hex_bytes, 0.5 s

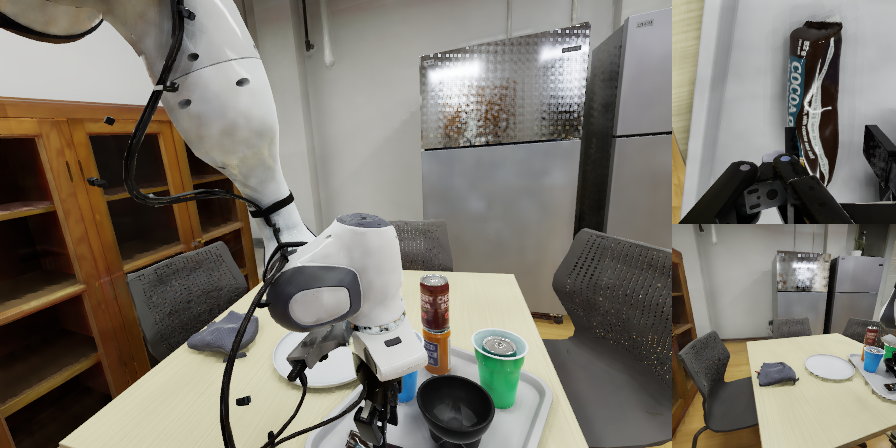R 35 439 417, 3 100 4, 47 -5 88, 46. Camera 501, -2 24 97, 100 10 0

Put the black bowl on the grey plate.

4619586CA608808801A6B
